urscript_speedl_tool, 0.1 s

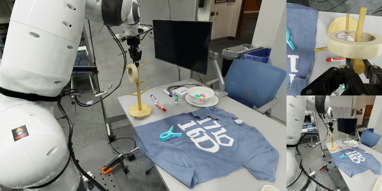R -63 275 896, 2 100 -1, -46 2 89, 24. Camera 619, -4 48 88, 100 7 0

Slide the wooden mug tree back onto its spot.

speedl(in_tool([-0.019, -0.024, -0.001, 0.00, -0.02, 0.48]), a=5)
rq_move(254)
